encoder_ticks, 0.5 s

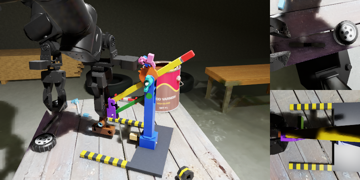R joints 73 -169 -58 -97 163 -16 -56, 422 26 101, 3 1 -100, -46 -89 -2, 12. L joints 70 109 37 -148 26 46 -31, 220 193 44, -7 -25 -97, -96 27 0, 31. Camera 424 -588 467, 16 90 -41, 99 -17 0
2876,128,1388,940,3900,1870,1411,12,2839,3290,2475,367,2348,2576,1695,31

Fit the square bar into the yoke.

2876,128,1388,940,3900,1870,1411,0,2864,3308,2482,381,2358,2572,1719,30
